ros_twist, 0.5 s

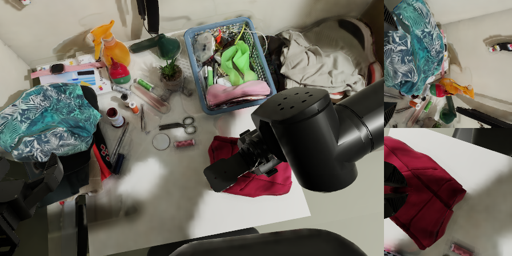R 261 -129 150, 1 -3 -100, 93 36 0, 10. L 340 325 249, 82 -10 -57, -9 -99 5, 94. Camera 157 29 820, 30 -6 -95, -18 -98 0

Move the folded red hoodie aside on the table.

right_twist: {linear: {x: -0.026, y: 0.175, z: 0.019}, angular: {x: 0.05, y: 0.05, z: -0.89}}
right_gripper: {position: 0.000}
left_twist: {linear: {x: 0.123, y: -0.016, z: 0.026}, angular: {x: -0.08, y: 0.58, z: 0.66}}
left_gripper: {position: 0.094}
